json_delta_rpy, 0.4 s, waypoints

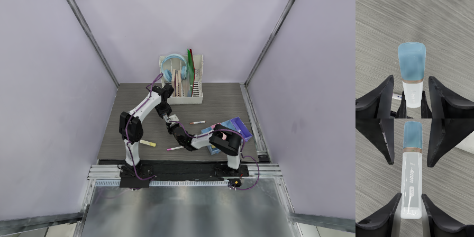R 295 95 124, 86 50 -13, 51 -86 1, 22. L 343 122 139, 19 12 -97, 50 -87 -2, 39. Camera -167 10 966, 50 2 -86, 0 -100 -3

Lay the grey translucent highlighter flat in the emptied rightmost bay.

{"right": {"position": {"x": -0.4, "y": -0.7, "z": -1.6}, "rotation": {"roll": -0.1, "pitch": 0.1, "yaw": 0.0}, "grip": 0.00}, "left": {"position": {"x": 1.1, "y": 1.9, "z": 6.5}, "grip": 0.46}}
